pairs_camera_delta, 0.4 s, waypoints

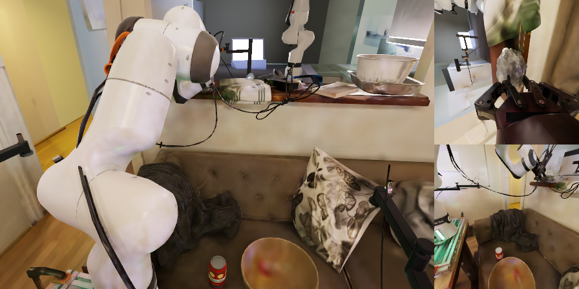R -100 -286 1200, 8 13 99, -5 99 -12, 39. Camera 1072, 0 -90 -44

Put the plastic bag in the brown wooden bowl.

position x=-11 y=-3 z=-1 rotation rx=+0.3 ry=-0.7 rz=-0.4 grip=-39
